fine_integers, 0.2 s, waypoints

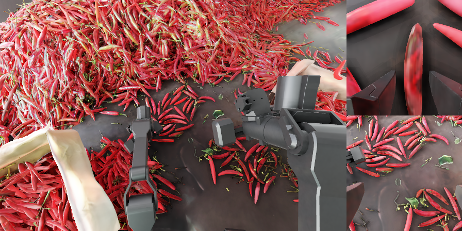R 287 -262 365, 67 -8 -74, -16 -99 -4, 86. L 528 -31 16, 31 6 -95, 25 -97 2, 31. Camera 149 1 753, 50 -26 -83, -46 -89 0
28676,-26236,36524,28969,-2594,11253,8600,52802,-3101,1573,-30543,-3971,-5040,3137

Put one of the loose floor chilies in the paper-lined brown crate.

28671,-26234,36524,28977,-2591,11240,8600,52982,-3085,1198,-30563,-3891,-5044,3265
